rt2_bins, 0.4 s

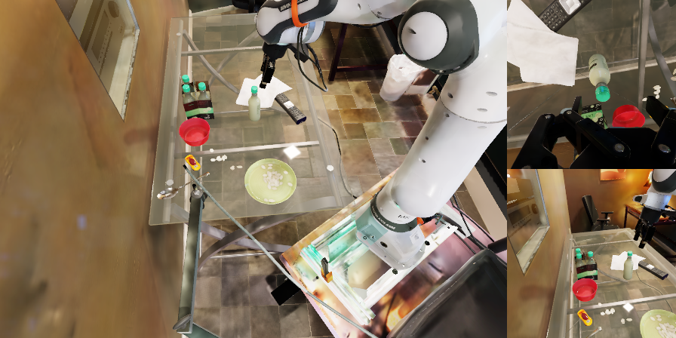R 594 51 214, 13 22 -97, -79 61 4, 88. Camera -49 527 898, 44 -29 -85, -56 -83 0

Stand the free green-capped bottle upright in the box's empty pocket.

0 130 131 119 127 126 135 0
